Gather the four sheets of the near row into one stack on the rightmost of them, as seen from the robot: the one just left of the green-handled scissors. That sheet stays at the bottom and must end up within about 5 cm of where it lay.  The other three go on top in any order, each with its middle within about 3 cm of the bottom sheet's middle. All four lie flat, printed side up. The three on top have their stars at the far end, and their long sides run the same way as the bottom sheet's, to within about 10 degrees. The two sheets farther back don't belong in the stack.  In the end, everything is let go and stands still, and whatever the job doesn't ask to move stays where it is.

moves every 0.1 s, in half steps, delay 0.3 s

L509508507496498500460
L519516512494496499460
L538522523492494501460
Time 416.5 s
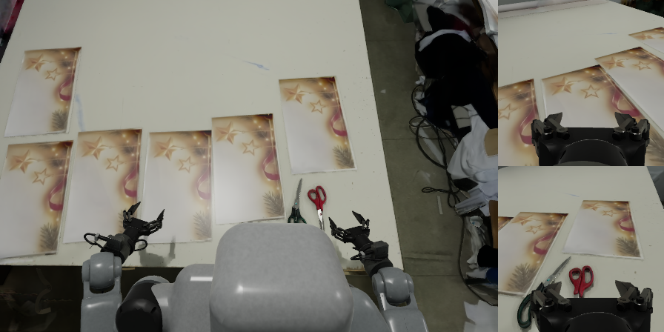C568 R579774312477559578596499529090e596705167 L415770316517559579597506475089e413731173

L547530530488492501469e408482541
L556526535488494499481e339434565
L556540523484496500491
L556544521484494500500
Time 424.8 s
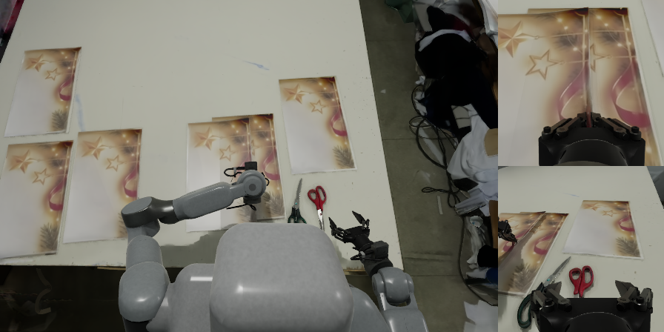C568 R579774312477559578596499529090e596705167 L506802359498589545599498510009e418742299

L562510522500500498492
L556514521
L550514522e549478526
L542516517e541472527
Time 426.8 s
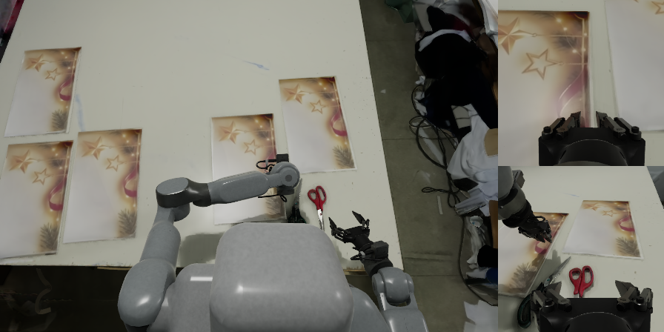C568 R579774312477559578596499529090e596705167 L530802367498589545599497511027e440733312

L497504496
L498502496
hold
hold
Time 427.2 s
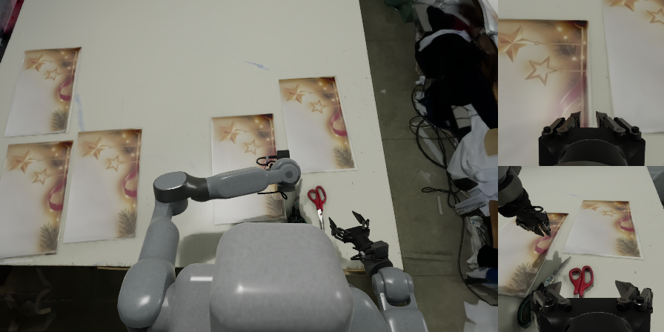C568 R579774312477559578596499529090e596705167 L530798367499589545599496511027e439729314

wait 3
L493502507502500502500e496498502
L469502524506502503500e477490503
L433502550511504505500e451478508
L394500574515504510500e426464509
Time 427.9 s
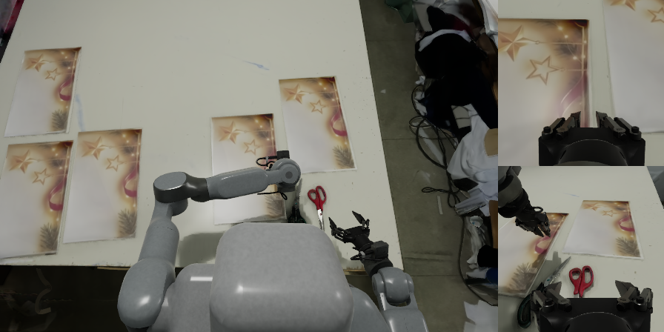C568 R579774312477559578596499529090e596705167 L530798367498589545599497511027e437729315

L367496583516506514500e410452507
L338492589518508516500e393442499
L311488584516508516500e379432487
L288486571512506518500e370424474
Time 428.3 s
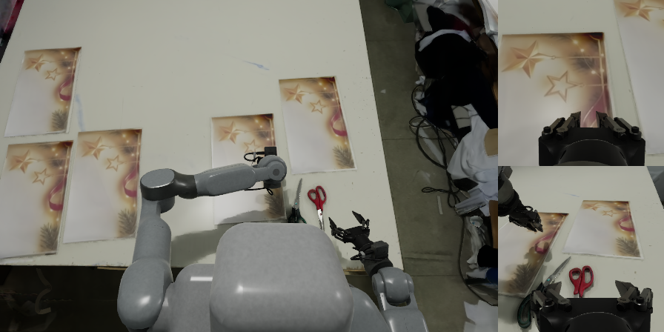C568 R579774312477559578596499529090e596705167 L511799380495585553600502508027e424722315

L272482553510506519500e368420458
L263482528506504517500e369418438
L261486497500502514500e373418420
L266488466495500509500e381422403
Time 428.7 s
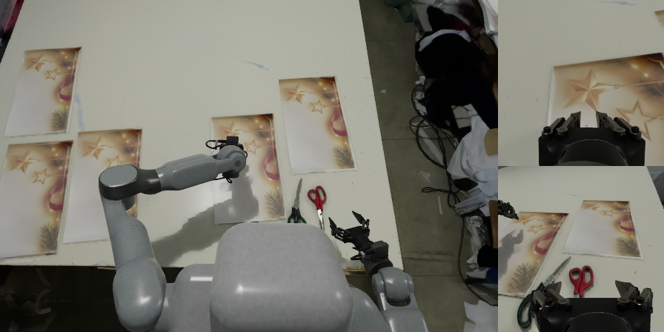C568 R579774312477559578596499529090e596705167 L468798394488578561599513503027e399708309

L282492437491498505500e393430388
L303498414488496501500e408442376
L336508393487494494500e423456372
L365512383487492488500e439468372
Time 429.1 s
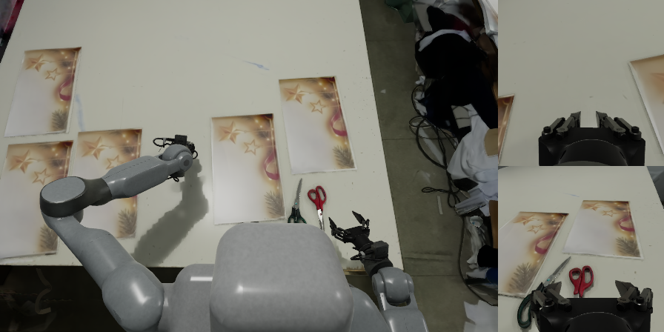C568 R579774312477559578596499529090e596705167 L419796388482579559598520503027e375694290

L398518379488492484500e455478376
L431518389490492483500e467490387
L458518400490494483500e480498403
L478516419494494485500e488502420
